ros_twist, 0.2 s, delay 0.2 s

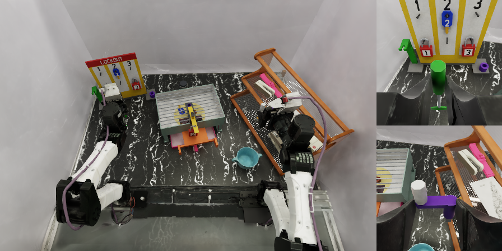R 269 -286 303, 97 18 -16, 18 -98 -1, 57. L 373 339 250, 95 32 -6, 32 -95 -5, 18. Camera -192 2 962, 51 2 -86, 1 -100 -2

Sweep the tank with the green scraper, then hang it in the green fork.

right_twist: {linear: {x: 0.000, y: 0.000, z: 0.000}, angular: {x: 0.00, y: 0.00, z: 0.00}}
right_gripper: {position: 0.016}
left_twist: {linear: {x: 0.024, y: 0.109, z: -0.051}, angular: {x: -0.01, y: 0.04, z: 0.04}}
left_gripper: {position: 0.000}
